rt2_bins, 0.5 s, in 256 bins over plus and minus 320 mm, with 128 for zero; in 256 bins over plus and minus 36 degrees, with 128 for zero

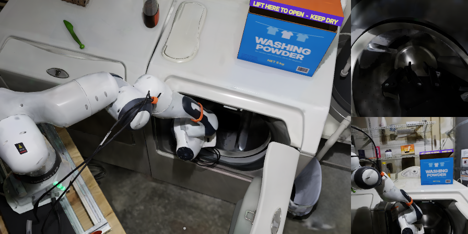R 680 21 -379, 67 45 -59, -24 88 41, 40. Camera 110 -576 1113, 27 40 -87, 83 -56 0

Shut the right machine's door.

0 128 128 128 128 128 128 133
